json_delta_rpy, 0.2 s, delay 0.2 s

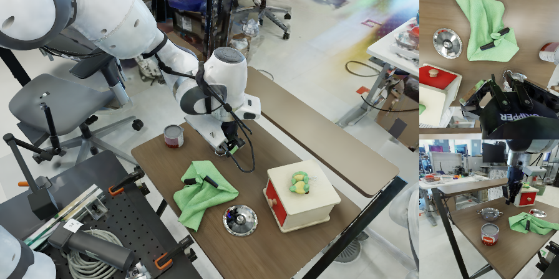R 602 48 93, 3 2 -100, -9 100 2, 38. Camera 224 -409 806, 38 54 -75, 82 -57 0

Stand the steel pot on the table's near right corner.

{"arm": {"position": {"x": 11.4, "y": 27.1, "z": -0.2}, "rotation": {"roll": 0.1, "pitch": -0.2, "yaw": 0.0}, "grip": 0.44}}
